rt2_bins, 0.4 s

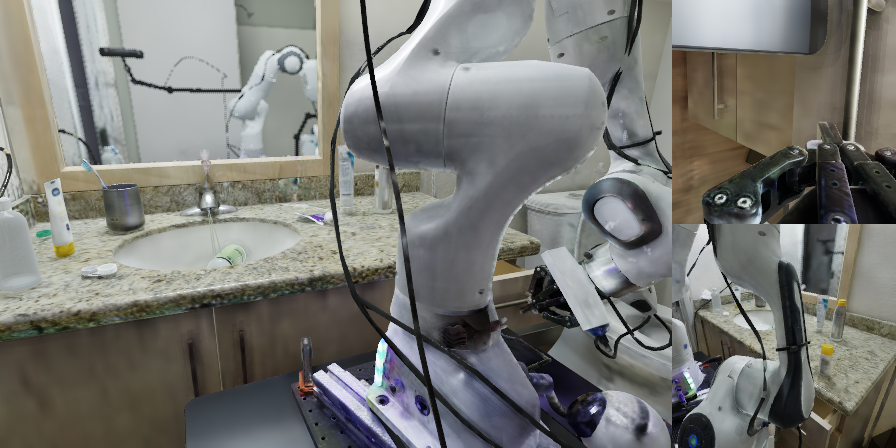R 160 -352 -94, 68 15 -72, 73 -1 68, 0. Camera -332 271 306, 88 -36 -30, -38 -93 0

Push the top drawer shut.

0 173 126 128 128 128 127 255
